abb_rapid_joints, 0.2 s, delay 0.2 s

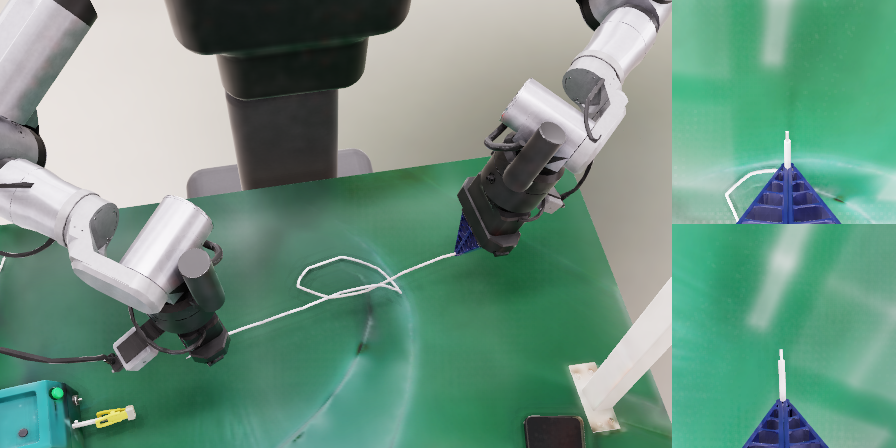R joints -53 -51 48 -101 -68 89 29, 350 -181 76, -1 0 -100, -91 -42 1, 2. L joints -15 66 -23 -125 71 76 -54, 269 207 79, 4 -26 -96, 99 15 0, 2. Camera 804 -78 1123, -50 9 -86, 17 99 0
T_ROB_R: MoveAbsJ [-53.0,-51.3,47.9,-100.8,-67.7,89.5,29.1], vmax, fine, tool0;
T_ROB_R: g_MoveTo 2.5;
T_ROB_L: MoveAbsJ [-15.2,65.8,-23.4,-124.8,70.6,76.0,-53.7], vmax, fine, tool0;
T_ROB_L: g_MoveTo 2.4;

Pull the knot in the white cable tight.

T_ROB_R: MoveAbsJ [-49.8,-54.5,45.9,-106.4,-67.6,89.4,36.8], vmax, fine, tool0;
T_ROB_R: g_MoveTo 0.0;
T_ROB_L: MoveAbsJ [-10.6,70.6,-19.5,-122.1,76.0,73.1,-44.5], vmax, fine, tool0;
T_ROB_L: g_MoveTo 0.0;
